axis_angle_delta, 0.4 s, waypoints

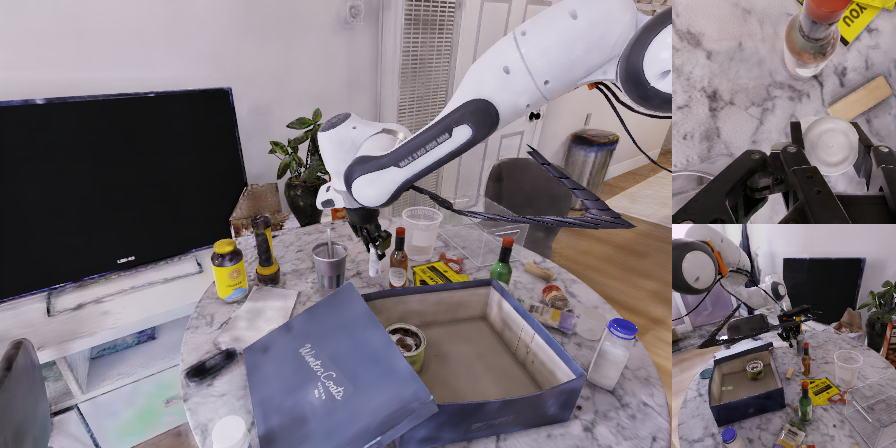R 729 35 143, -5 -34 -94, -99 17 -1, 35. Camera 265 607 583, 65 -62 -44, -70 -72 -2

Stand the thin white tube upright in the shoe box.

position: -0.9 0.1 0.6; rotation: 0.51 0.78 -0.37 1.5; gripper: 0.1
